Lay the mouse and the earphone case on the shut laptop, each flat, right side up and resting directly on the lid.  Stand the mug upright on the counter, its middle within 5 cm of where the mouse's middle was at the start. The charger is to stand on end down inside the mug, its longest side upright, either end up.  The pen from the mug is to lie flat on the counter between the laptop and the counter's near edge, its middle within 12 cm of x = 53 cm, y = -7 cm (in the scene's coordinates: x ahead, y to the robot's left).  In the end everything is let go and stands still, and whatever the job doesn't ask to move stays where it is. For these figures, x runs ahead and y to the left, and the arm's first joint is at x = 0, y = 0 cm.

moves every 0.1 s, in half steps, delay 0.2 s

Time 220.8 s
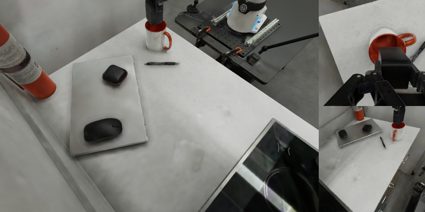C562 R496591394499600500550501413041e596484446

R495502497
R495502497
R495502497
R495500497
R495498497
R496498499
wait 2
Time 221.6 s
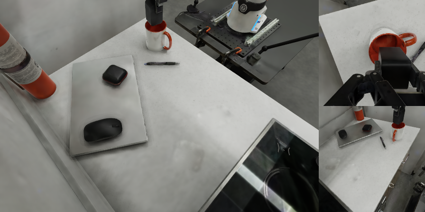C562 R495591394499600500550501413041e596484446

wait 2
R505502503
R507506503
R507510505
R507514505
R507520505
R507522505
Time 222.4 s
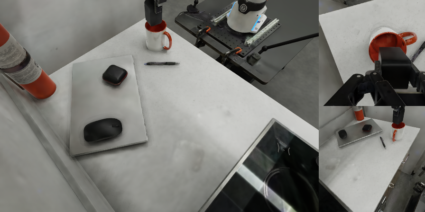C562 R495591394499600500550501413041e595484446

R507522505
R507522505
R507524505
R507522505
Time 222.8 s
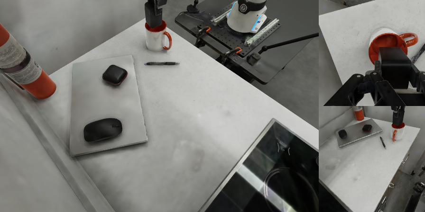C562 R495594394500600501550501413041e594484445

R507524505
R507524505
R507522505
R507524505
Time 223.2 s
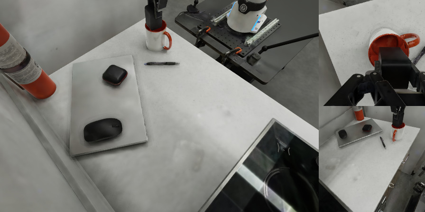C562 R495596394500600501550501413041e593484445

R509524504
R509524506
R509524506
R507524505
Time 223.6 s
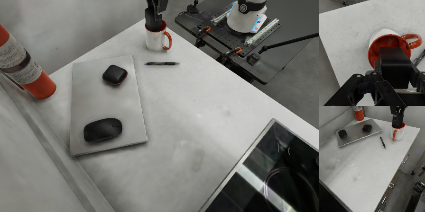C562 R495599394500600501550500413041e592485444

R507522505
R507522505
R507524507
R509522506
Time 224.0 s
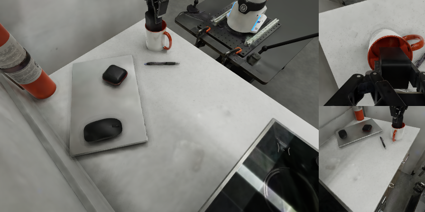C562 R495602394500600501550500413041e591485444

R509522506
R507524507
R507522507
R507524507
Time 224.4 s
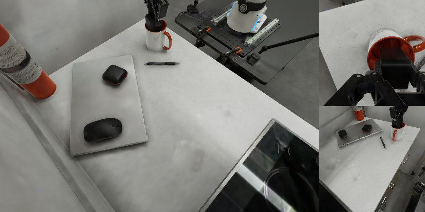C562 R495604394500600500550500413041e590485443

R507524507
R507522507
R507522507
R507522507
